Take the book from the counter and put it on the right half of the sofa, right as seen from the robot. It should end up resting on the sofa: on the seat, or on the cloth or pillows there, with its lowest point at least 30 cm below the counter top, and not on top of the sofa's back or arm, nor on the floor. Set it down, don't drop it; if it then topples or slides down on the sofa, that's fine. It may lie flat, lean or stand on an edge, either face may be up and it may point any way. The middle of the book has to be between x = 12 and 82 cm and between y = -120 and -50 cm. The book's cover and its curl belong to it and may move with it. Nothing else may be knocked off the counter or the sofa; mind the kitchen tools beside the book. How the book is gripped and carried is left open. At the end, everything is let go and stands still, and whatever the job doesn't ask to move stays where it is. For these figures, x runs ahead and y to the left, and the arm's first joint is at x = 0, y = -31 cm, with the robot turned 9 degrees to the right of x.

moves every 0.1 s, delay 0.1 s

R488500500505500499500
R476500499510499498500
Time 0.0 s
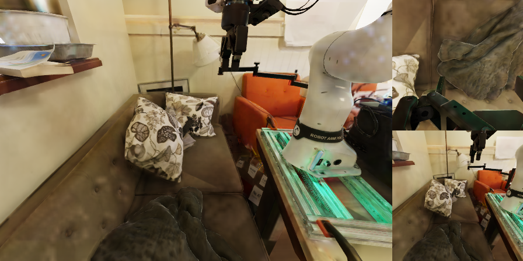C530 R523524379496598483514484402087e640441359

R456499498519498497495
R439499499526498496495
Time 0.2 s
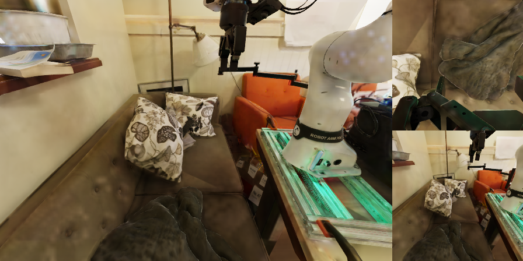C530 R520524378496599487515488402086e638440359

R425498498531497496492
R417498497534496497500
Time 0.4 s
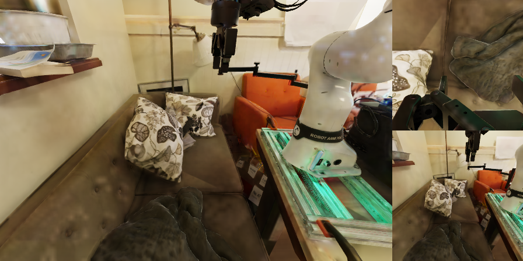C530 R513523378497600500516501401081e631436358

R413498495535495498494
R412498493535494500500
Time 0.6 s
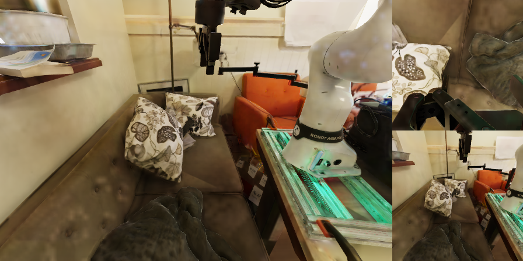C530 R502522377498598518519518404077e621431357

R412498492534493502495
R413497492533491504500
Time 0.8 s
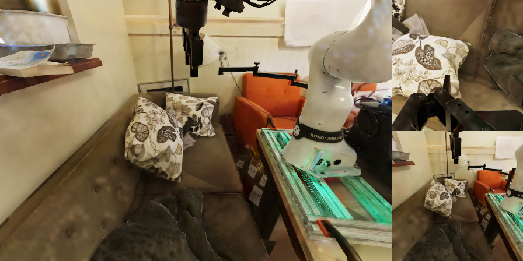C530 R491522375497593537523536410074e609428355

R414497491532489507495
R417497490531488508500
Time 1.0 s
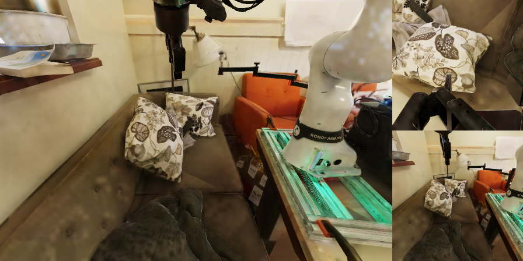C530 R476521373490582556529556422071e595427354

R421498488529487510495
R424497486528486511500
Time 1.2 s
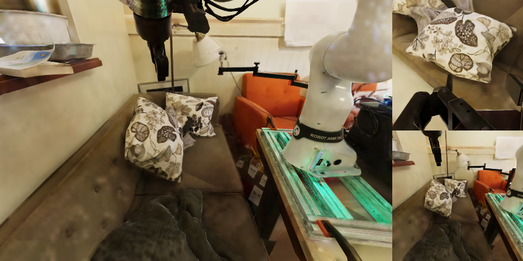C530 R467521371483575564531566432068e587427354

R426497484527484513495
R427497482526483514500
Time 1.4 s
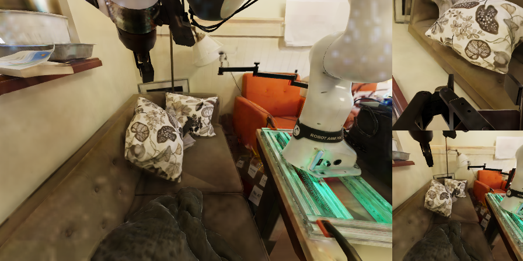C530 R456520369473563573533577445065e578428355

R429498478523481515500
R430499476521479516500
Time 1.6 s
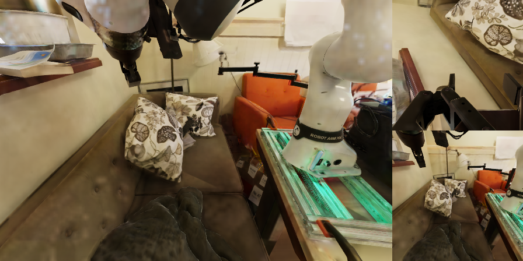C530 R443520366458548577531587463063e568431355

R432499474519477518495
R434499474517476519495
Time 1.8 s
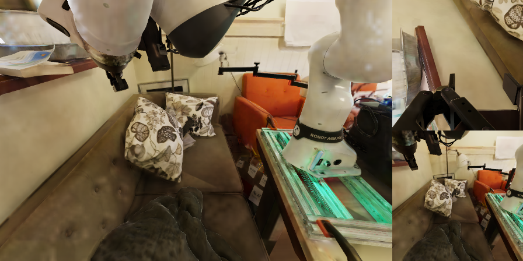C530 R435520363448539576529592473062e563432355

R437500473514475519494
R439500473512474519500
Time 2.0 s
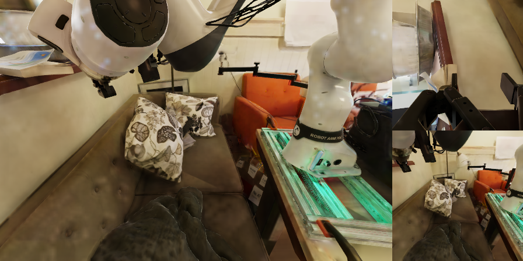C530 R426520358434526571523596485057e558435355

R445500475508476517500
R451501477506478515500
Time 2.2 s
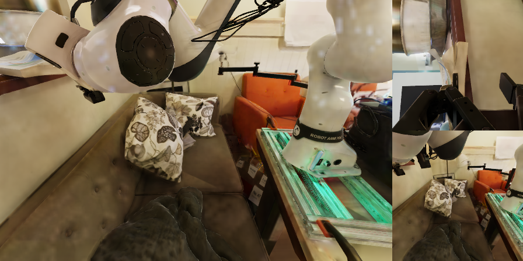C530 R417519355423515563515599495055e553437356

R462502482503482511500
R470502485502486509500
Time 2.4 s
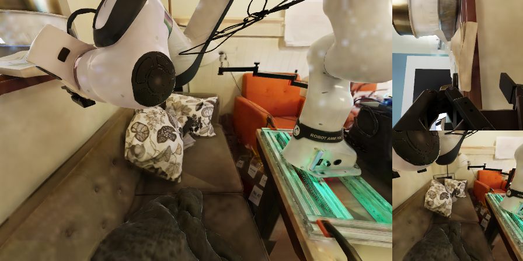C530 R410519352416507554508600500055e549440356

R481501490500491505500
R489500493499495503500
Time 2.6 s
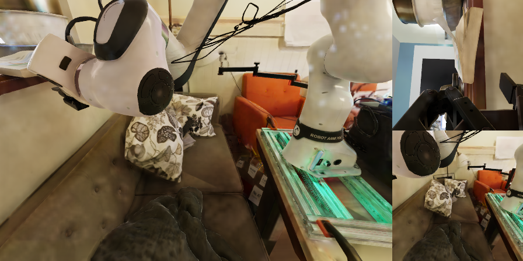C530 R406520350413502549504600502055e547441357

R494500495499497501500
R497499496499497501500
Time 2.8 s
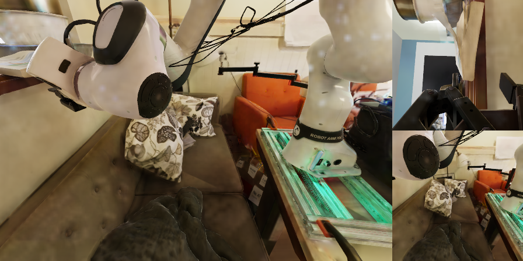C530 R405520349412501548502600502055e546442357

R497500497
R498500498
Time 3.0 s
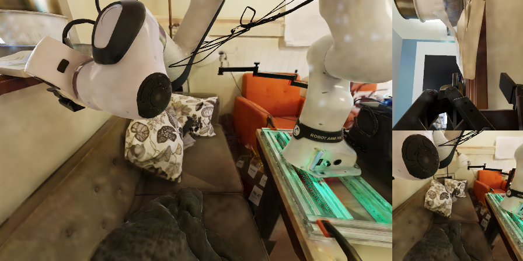C530 R405520349412501547502600502055e545442357

R498501499
hold
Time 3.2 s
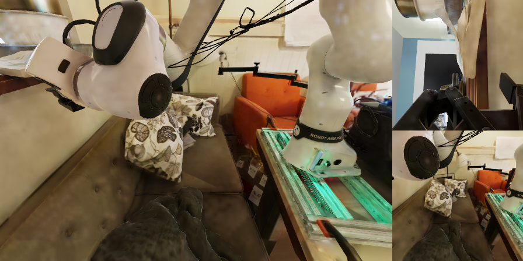C530 R404520349411501546502600502055e545442357

hold
hold
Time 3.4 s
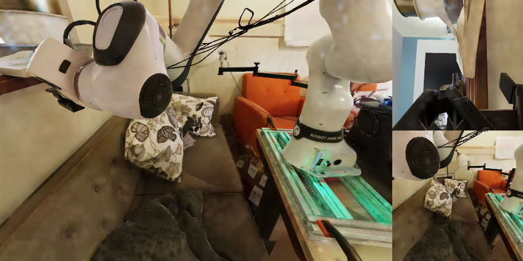C530 R404520349411501546502600501055e545442357

hold
hold
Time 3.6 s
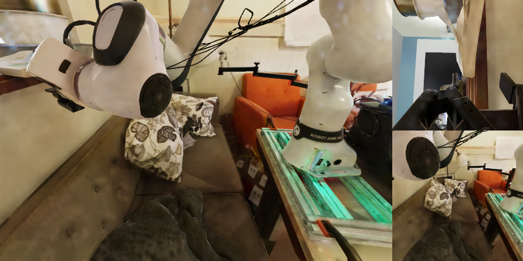C530 R404520348411501545502600501055e545442357

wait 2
R490499505500500500495
R478498509
R467498514500500500495
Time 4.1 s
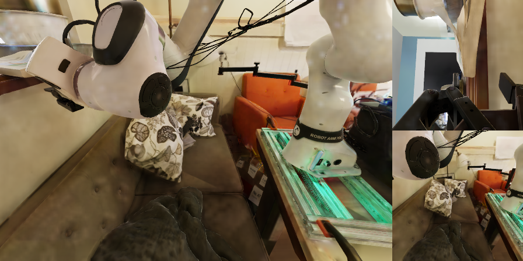C530 R403519349411501545501600501052e545442357

R458501517
R457504519
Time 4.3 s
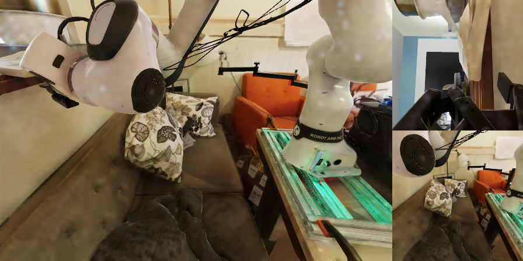C530 R399518351411500545501600501050e544444357

R457506519
R459507519
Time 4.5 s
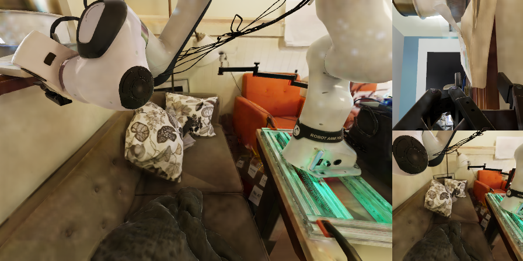C530 R394518353411500545500600500049e541446358

R460506518
R465505515502501498492
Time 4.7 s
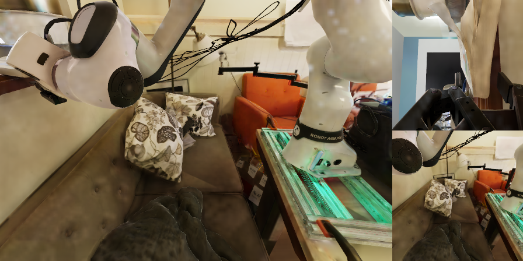C530 R388518356411500545500600500049e538449359

R470504513502501498492
R480504508502501498460
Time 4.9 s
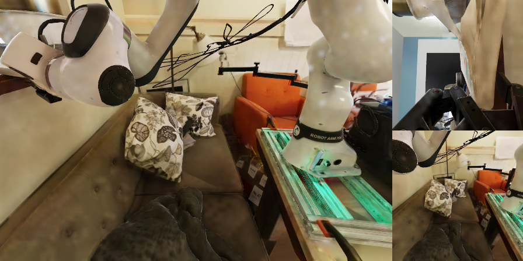C530 R384518358411500545500600500043e535451360

R487503505502501498460
R493503503502501498462
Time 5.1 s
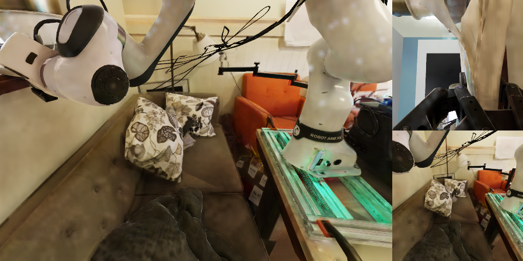C530 R381518359411500545500600500032e534453360

R496503503502501498472
R498507503501501497476
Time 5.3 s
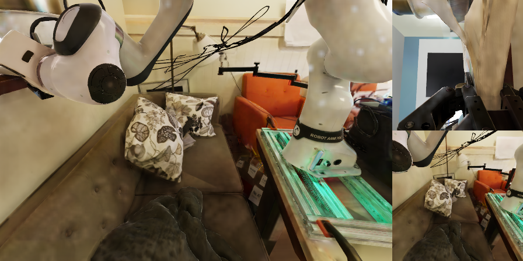C530 R380517359411499545499600500024e533453360

R498507503501501497476
R499506503500501498476
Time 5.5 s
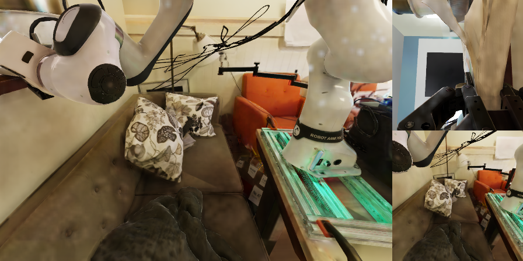C530 R380517359411499545500600501024e533453360

R499506503
R500506503
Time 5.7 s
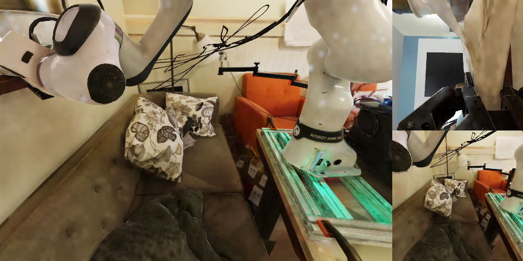C530 R380517359411500545500600501024e533453360

R500506503
R500506502
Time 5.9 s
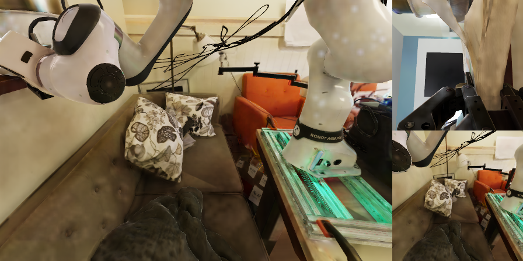C530 R380517359411500545500600502023e533454360

R501506502
R501506502
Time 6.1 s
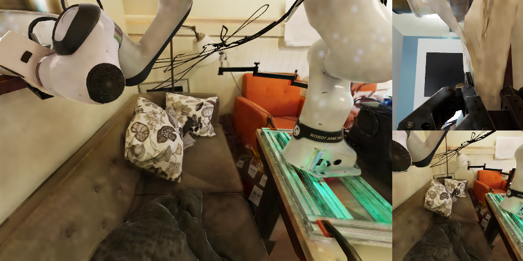C530 R380517359411500545501600502023e533454361

R501506502
R506495502
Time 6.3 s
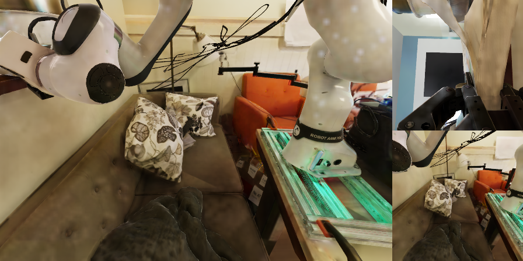C530 R380517359411500545501600502023e533454361

R510485502
R529480503
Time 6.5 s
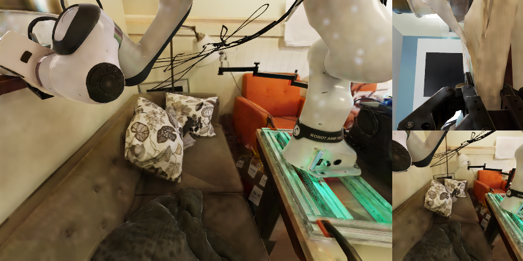C530 R380517359411500545501600502023e533454361

R547475504
R572475504499502500490
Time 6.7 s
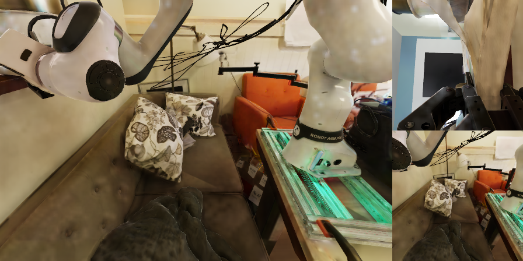C530 R381517359411501545502600502023e534452361

R592475504
R606477505499502502490
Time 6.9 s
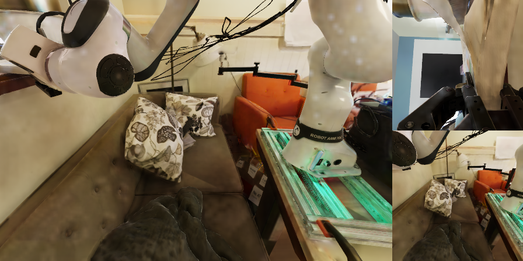C530 R387516360411503545504600502023e539448361

R614479509499503503490
R617488518498506503490
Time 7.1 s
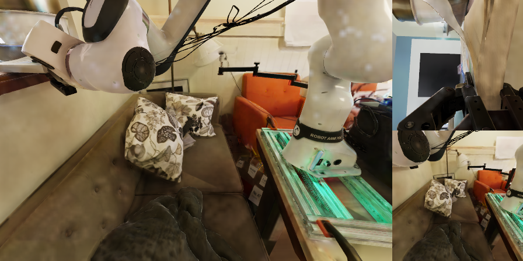C530 R398515359411505545506600501024e547441360

R617497526498508503490
R610512537498511503490
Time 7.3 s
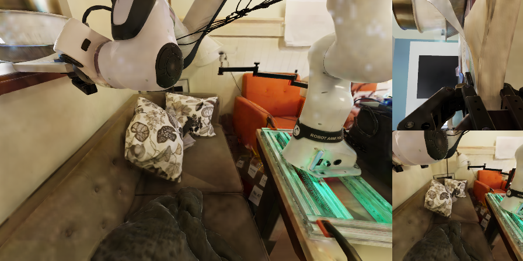C530 R412517361412507547508600500024e556436359

R600518546498513504490
R587523552498515504490
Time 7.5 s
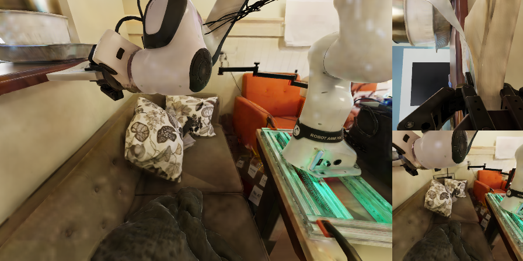C530 R427523366415511551512599497024e563432358

R576527557498516504490
R568529560498517504490
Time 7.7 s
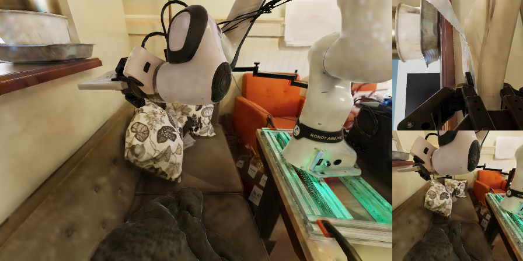C530 R439531373419515557514599495024e566431358

R564531561499517504490
R561533560499517504490
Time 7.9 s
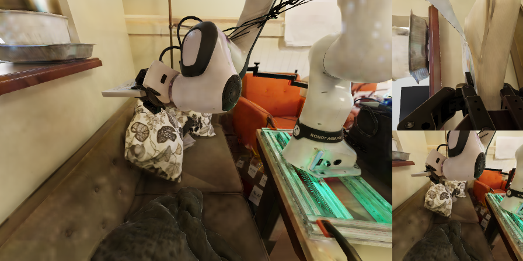C530 R449540381424518563516598492024e566431359

R558536558499516504490
R556538558499516504490
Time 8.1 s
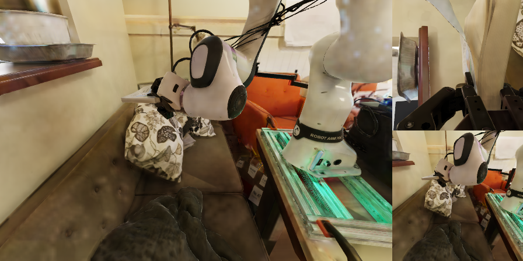C530 R461550392432521570518598488024e563433360

R555539558499516503490
R554540559499516503490
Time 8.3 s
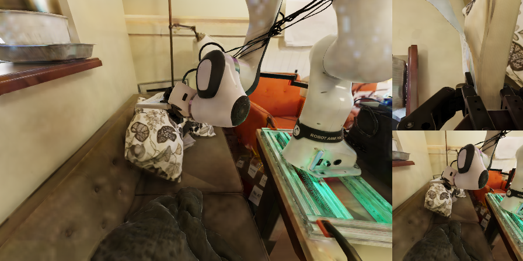C530 R467557398436524573519597485024e560434362

R553540559499517503490
R552541559500516503490
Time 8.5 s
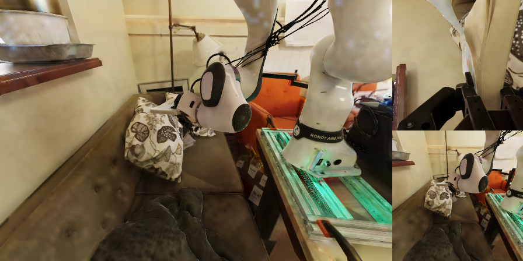C530 R476567406444527578520596481024e554437364

R551542558501516503490
R549544557501515503490
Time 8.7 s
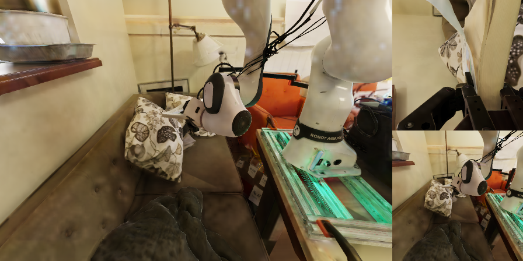C530 R485576414452530582521595477024e549440368

R544547555501514503490
R538551553501512503490
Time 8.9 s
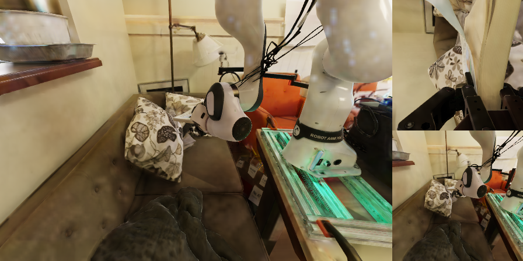C530 R494585422460533585521594473024e543445371

R533555552502511503490
R528561548503509503490
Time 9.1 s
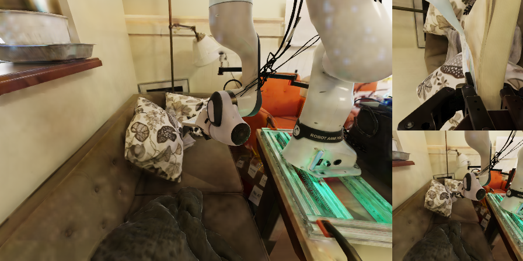C530 R502595428467536587521593469024e537452376

R524566545503508504490
R517571538504506504490
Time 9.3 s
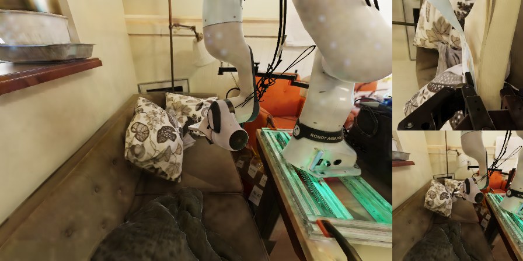C530 R508606434474538589521592467024e530461381

R511575533504505504490
R503577527505502505490
